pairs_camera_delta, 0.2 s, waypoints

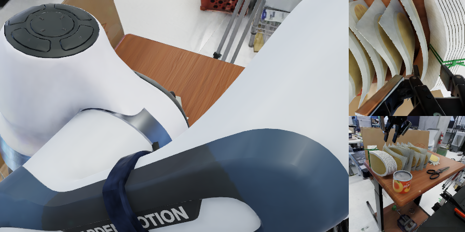R -193 130 560, -30 57 77, -46 62 -64, 37. Camera 670, 0 -59 -81

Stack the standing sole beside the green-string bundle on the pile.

position x=-5 y=+5 z=+3 rotation rx=+2.1 ry=-0.7 rz=-0.7 grip=+1
